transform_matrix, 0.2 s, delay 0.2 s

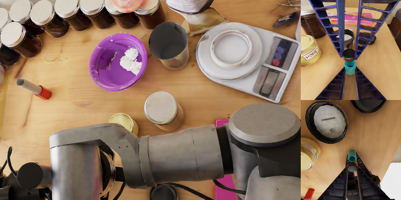R 167 108 61, 0 21 -98, -100 0 0, 22. L 165 114 13, 20 -92 -35, -98 -21 0, 22. Camera 163 -205 740, 26 30 -92, 9 -95 -28
right matrix: -0.002 -1.000 0.003 0.167 -0.978 0.002 0.208 0.108 -0.208 -0.003 -0.978 0.061; gripper: 0.022
left matrix: 0.077 -0.977 0.199 0.165 -0.339 -0.214 -0.916 0.114 0.938 0.003 -0.348 0.013; gripper: 0.022

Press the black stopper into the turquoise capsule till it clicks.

right matrix: 0.001 -1.000 0.004 0.166 -0.979 0.000 0.206 0.107 -0.206 -0.004 -0.979 0.050; gripper: 0.000
left matrix: 0.077 -0.977 0.200 0.165 -0.338 -0.214 -0.916 0.114 0.938 0.003 -0.347 0.013; gripper: 0.000
